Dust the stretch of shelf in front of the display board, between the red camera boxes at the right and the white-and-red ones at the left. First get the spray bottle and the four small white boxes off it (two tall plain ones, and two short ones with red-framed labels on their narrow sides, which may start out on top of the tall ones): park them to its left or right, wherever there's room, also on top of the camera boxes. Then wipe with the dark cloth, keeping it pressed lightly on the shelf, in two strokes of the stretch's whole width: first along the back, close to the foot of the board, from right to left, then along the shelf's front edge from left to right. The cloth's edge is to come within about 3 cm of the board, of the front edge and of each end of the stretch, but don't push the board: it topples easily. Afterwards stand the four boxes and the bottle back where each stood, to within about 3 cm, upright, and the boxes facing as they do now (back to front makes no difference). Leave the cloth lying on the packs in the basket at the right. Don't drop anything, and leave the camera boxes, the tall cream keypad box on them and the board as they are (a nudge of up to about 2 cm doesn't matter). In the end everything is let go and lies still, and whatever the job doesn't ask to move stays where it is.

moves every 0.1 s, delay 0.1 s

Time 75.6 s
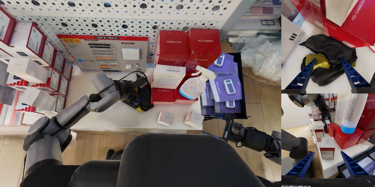C574 R580687265416537539542500591091e626597222 L496700308542588523549500413080e417639251

L501504500e497497502
L500504501500499500500
L500504500
L501505499
L501505499
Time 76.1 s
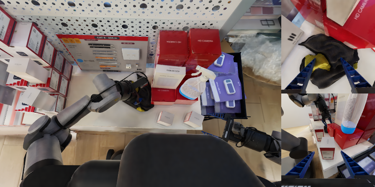C574 R580687265416537539542500591091e626597222 L496702308542587524549500413080e418639252

L500505499
L500504499
L500505498
L500506498
L499507497
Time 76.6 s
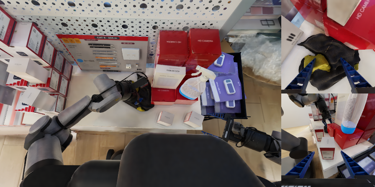C574 R580687265416537539542500591091e626597222 L497703309542587524550500413080e418639252

L499508497
L499508497
L498507496
L497506496
L497506496
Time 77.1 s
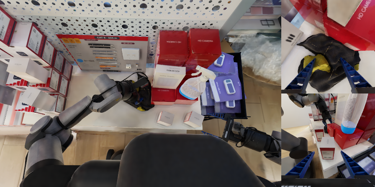C574 R580687265416537539542500591091e626597222 L497704309543587525549500413080e419640251

L497506495
L497505495
L497505496
L497506496
L497506495
L497505495
L497505496
L497506496
L497506495
L497504495
L497503496
L497504496499500501495
L497504496499500501495
L498504496499500501495
L498504496499500501495
L498504495499500500495
L498504496499500500495
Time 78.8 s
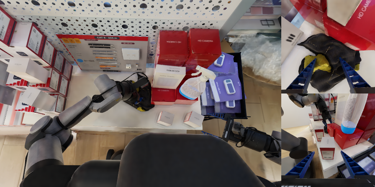C574 R580687265416537539542500591091e626597222 L497704309543587525549501413075e418640251

L498503497499500501508
L498503497
L494499498
L491494498
L489492500
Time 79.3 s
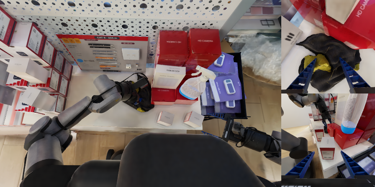C574 R580687265416537539542500591091e626597222 L495703308542588524549500413074e417639251

L489494502500498499500
L487496503501497499500
L486498503501496500500
L486498504501496500500
L485497504501497499500
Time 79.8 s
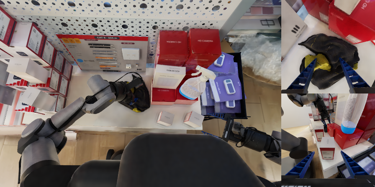C574 R580687265416537539542500591091e626597222 L489702308541588525553500415074e413638249

L486497504501497499500
L487498503501497500500
L489498503501497500500
L492498505501490500500
L496497507501483500500
